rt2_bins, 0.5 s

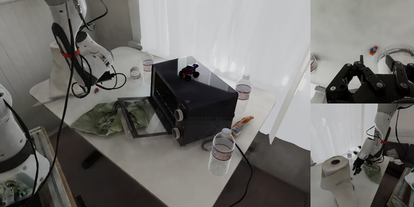R 390 360 75, 14 43 -89, -96 28 -2, 57. Camera 155 -573 634, 42 66 -62, 81 -58 -6

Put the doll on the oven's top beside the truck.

0 128 128 128 128 128 128 84
